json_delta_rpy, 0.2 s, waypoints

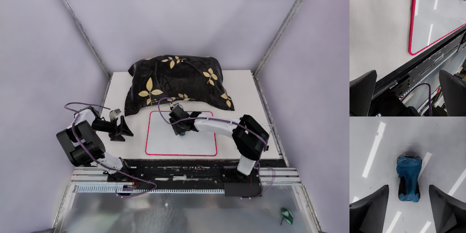R 257 9 47, 44 24 -86, 44 -90 -2, 57. L 192 308 91, 13 -69 -72, 6 -71 70, 84. Camera -111 13 855, 49 3 -87, 1 -100 -3

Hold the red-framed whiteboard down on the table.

{"right": {"position": {"x": -7.5, "y": -3.7, "z": -4.8}, "rotation": {"roll": -1.5, "pitch": 0.0, "yaw": -0.5}, "grip": 0.71}, "left": {"position": {"x": -5.5, "y": -7.8, "z": 19.6}, "rotation": {"roll": -4.0, "pitch": 2.5, "yaw": 0.3}, "grip": 1.00}}
